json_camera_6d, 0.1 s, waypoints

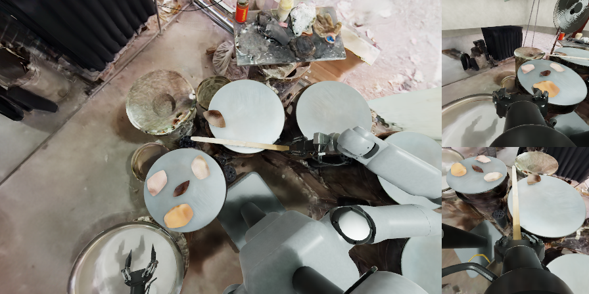R 300 6 830, -48 8 87, 12 -98 16, 26. L -323 415 713, -21 -68 71, 97 -25 4, 88. Camera 1675, 0 -16 -99
{"right": {"position": [0.300, 0.006, 0.830], "rotation": [-0.867, -0.185, -0.463, 0.123, -0.979, 0.160], "gripper": 0.026}, "left": {"position": [-0.323, 0.415, 0.713], "rotation": [-0.151, -0.692, -0.706, 0.967, -0.252, 0.039], "gripper": 0.088}}

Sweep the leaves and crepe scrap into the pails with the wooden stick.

{"right": {"position": [0.301, 0.011, 0.857], "rotation": [-0.865, -0.172, -0.471, 0.110, -0.981, 0.157], "gripper": 0.000}, "left": {"position": [-0.323, 0.415, 0.713], "rotation": [-0.151, -0.692, -0.706, 0.967, -0.252, 0.039], "gripper": 0.088}}
